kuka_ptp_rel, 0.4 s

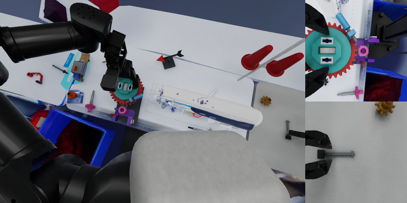R joints 79 -108 -27 -59 -92 25 27, 332 -683 35, 20 -1 -98, 5 -100 2, 27. L joints -110 57 -126 -105 0 -42 -71, 320 234 193, -26 -2 -97, -6 100 0, 81. Camera 149 58 863, 20 5 -98, 24 -97 0

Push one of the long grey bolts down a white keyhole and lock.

R: PTP_REL {A1 2.64, A2 -1.22, A3 -0.49, A4 1.61, A5 -1.52, A6 -1.28, A7 0.41}
R: GRIP(26.7)
L: GRIP(81.6)
